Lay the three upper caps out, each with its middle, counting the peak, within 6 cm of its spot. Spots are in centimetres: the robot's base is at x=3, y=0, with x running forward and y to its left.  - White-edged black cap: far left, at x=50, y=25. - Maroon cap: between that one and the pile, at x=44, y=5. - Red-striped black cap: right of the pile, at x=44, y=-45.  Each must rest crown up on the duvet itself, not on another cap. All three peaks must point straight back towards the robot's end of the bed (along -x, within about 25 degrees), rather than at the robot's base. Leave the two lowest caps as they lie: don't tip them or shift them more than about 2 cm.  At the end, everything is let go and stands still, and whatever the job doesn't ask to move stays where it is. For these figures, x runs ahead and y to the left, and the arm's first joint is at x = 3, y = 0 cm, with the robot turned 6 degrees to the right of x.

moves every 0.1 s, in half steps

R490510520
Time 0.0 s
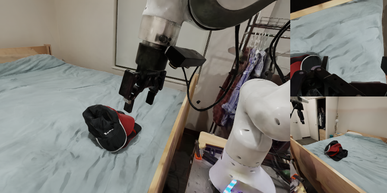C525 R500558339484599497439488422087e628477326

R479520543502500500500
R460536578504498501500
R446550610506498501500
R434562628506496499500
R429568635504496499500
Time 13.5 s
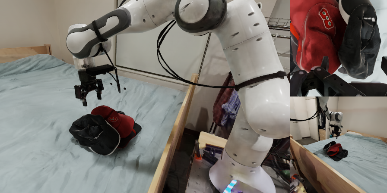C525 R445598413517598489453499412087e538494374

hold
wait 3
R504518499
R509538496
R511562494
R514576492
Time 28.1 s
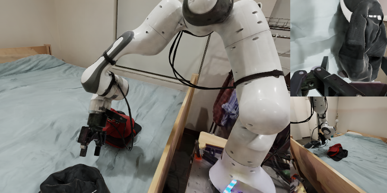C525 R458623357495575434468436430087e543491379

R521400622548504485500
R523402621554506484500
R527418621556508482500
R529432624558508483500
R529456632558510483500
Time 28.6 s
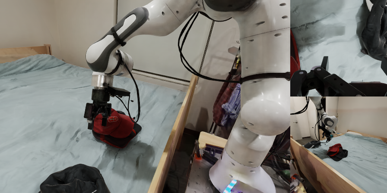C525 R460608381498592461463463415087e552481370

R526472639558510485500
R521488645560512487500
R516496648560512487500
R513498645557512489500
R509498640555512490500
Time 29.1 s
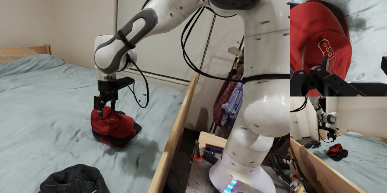C525 R464606408504600495458497409087e554479368

R504496617546510493500
R498496595538508493500
R491498559525508495500
R487500536515506497500
R484502521511504498500
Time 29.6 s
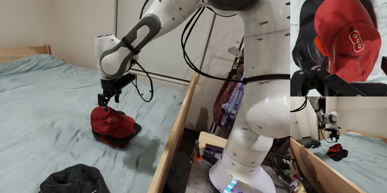C525 R466605420506599511455512411087e553479367

R484502517509504498500
R484504517509504498500
R486504518507504497500
R487504514505504497500
R492504511
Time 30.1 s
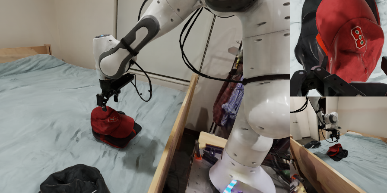C525 R465605421506599513454515412087e552480367

R497502506
hold
R504496499
R507494497
R507494497
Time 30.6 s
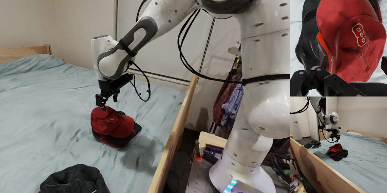C525 R464606422507599514454516413087e551481368

R505496497
R505496497
R503496496
R503496496
R503496496
R503496496
R503496496
R503498496
R503498496
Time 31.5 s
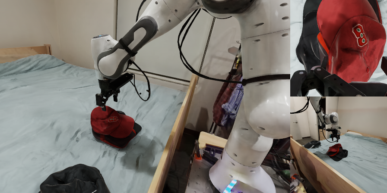C525 R464606422508599514454516413087e551481368

R503500496
R503500496
R503502496
R503502496
hold
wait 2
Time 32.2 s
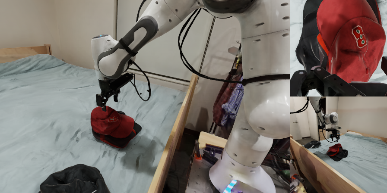C525 R465606422508599514454516413087e551480368

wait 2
R501526506502502502500
R502548511503506505500
R500548510503506505500
R497558516503506505500
R494560519504504503500
R491560523504504503500
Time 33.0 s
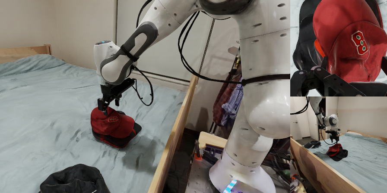C525 R466612421508599513452515414087e550482369

R491558523504504503500
R490544520504504503500
R488538520
R488534520
R488532520
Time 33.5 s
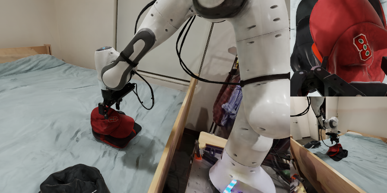C525 R467618422508599513451515414087e547484370

R488534520
R488536520
R488536520
R488530520
R488524520
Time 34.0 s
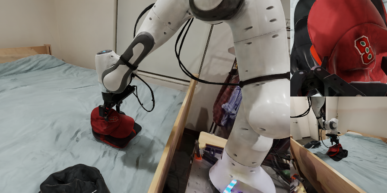C525 R467621422508599513451515414087e546485371

R486518520
R486516520
R487514516
R489510512
R491506506
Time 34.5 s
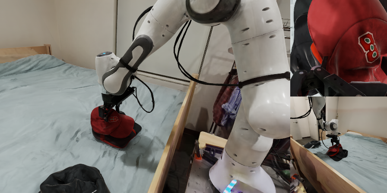C525 R466623425507599514450516415087e545487372

R495502503
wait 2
R502496498
R503498496
R503498496
R503498496
R503498496
R503498496
R503498496
R503498496
R503498496
R502498498
R502498498
R504498499
R504498499
R504498499
R502498498
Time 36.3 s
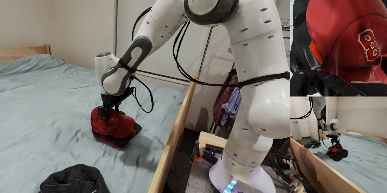C525 R465624425507599515450516415087e544487373

R502496498500500500460
R502496498500500500460
R502496498500500500460
R502498500500500500460
R502498500500500500460
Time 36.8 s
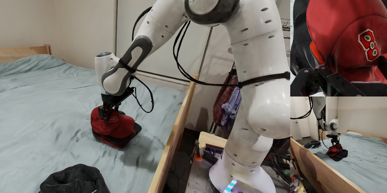C525 R465623425507599515450516415078e544487372

R500498500500500500460
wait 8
R491492504
R482486507
R475478512
R469474514
R466458508
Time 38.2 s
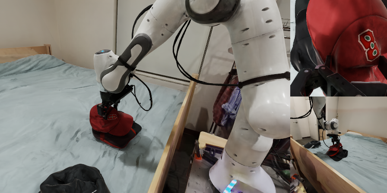C525 R464621426506599515450516415078e544487372

R464444499
R466424487
R468410477
R478432479
R485458483
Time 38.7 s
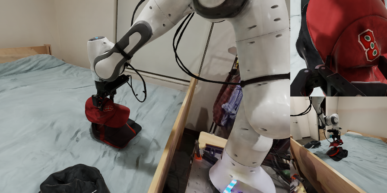C525 R458607425506598517450518415078e547484369

R492486488
R495504493
R495510493
R493510493
R493508495
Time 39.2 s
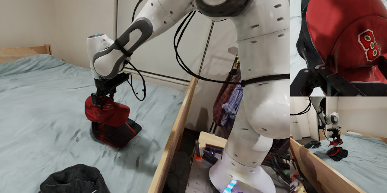C525 R459605424507598516449517416078e548483368

R492508498
R491506502
R493504507
R495502507
R497500506
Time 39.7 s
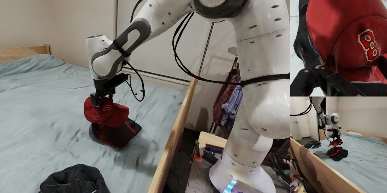C525 R458606424507599515450516415078e547484369

hold
hold
hold
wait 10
R517498475495500503490
R532498453493502507490
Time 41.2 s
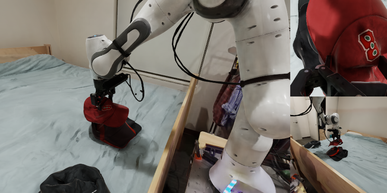C525 R457606424507599514450516415078e547484369

R557494415486502511490
R577488389480502517490
R593488369478504520490
R604488363477504522490
R608496362477504522490
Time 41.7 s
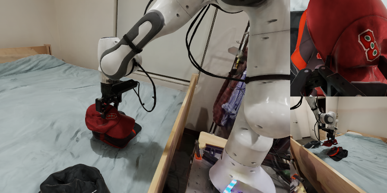C525 R468607402500600497447497415078e558476363

R612504365479504522490
R611514371481506523490
R610522375481506523490
R603536388484506521490
R597546399488506518490
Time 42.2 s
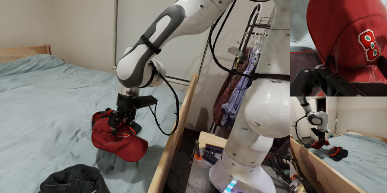C525 R485612376487597479445475420078e569469354

R574560433495504513490
R552572461500504510490
R531576488505502507490
R515580505506502503490
R508578514506500499490
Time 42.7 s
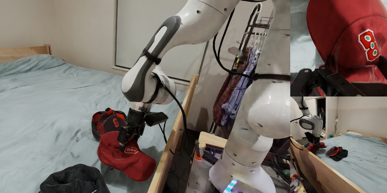C525 R492622367481595475446469422078e568470353

R503574515506500499490
R497554516506502499490
R495536515506502501490
R495522515506502501490
R497514518508502502490
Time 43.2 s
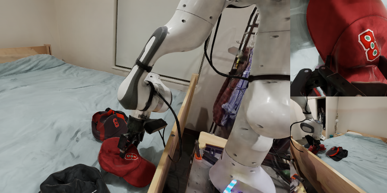C525 R493630366482595474446469422078e560473357

R499510518508502502490
R500510518508502500490
R502510513
R502508509
R501506504
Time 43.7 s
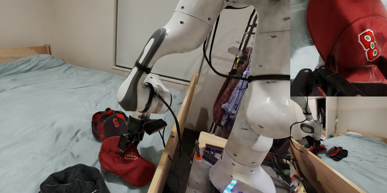C525 R493631369481596478445471422078e559474357

hold
hold
hold
hold
R500498500500500500514
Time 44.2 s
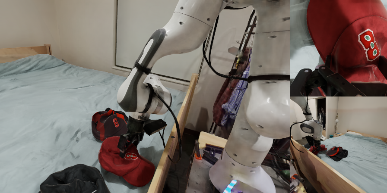C525 R493631369481596478445471421078e559474358

R500498500500500500509
R500498500498500500509
R502498500498500500505
hold
hold
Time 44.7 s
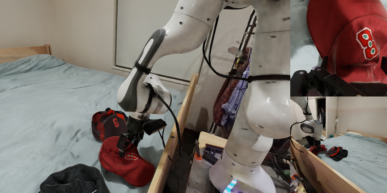C525 R493631369481596478446472421087e559474358

hold
hold
R501500496
R501500496
hold
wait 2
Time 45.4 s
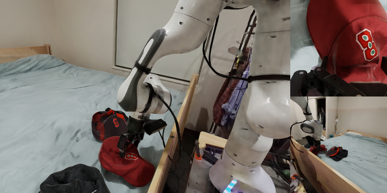C525 R493631369482596477445471421087e559474357

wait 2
R503476507
R508452512
R512422521
R515396527502500500500
R502394553508496502495
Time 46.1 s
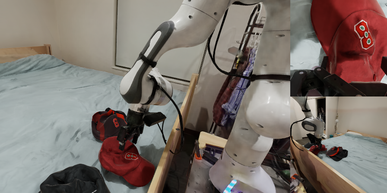C525 R492625372483596476446471421087e564471356

R487402577514490501495
R468422600516486499490
R452438613516484499495
R438456622515482499489
R429470625515482497494
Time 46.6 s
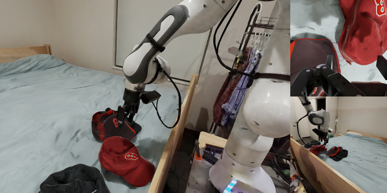C525 R486608392484598486456481412073e572469355

R422490628513482496490
R418504627513482496495
R414516628511482496489
R412522628511480496493
R410524629511478496488
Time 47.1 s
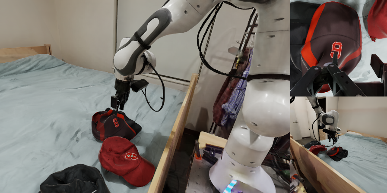C525 R474607416488599495465491407057e562474365

R407524631513476498493
R408524627511476498489
R411522621511476498494
R424520597508480500494
R435516575506484499500
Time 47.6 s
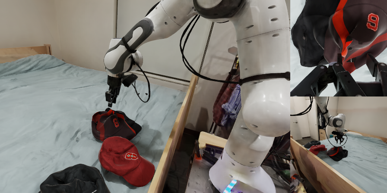C525 R462609437490599502475499403045e551484375

R453512544502488500500
R466506520500490500500
R474502507500492502500
R480498500500492502500
R482498497500494502500
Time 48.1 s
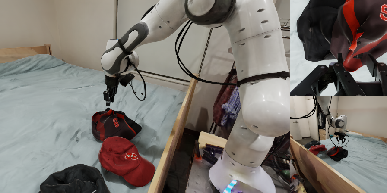C525 R459611442491600503477501403044e548487378

R484498497498494502500
R485500495
R489500496
R493502497
R496500497
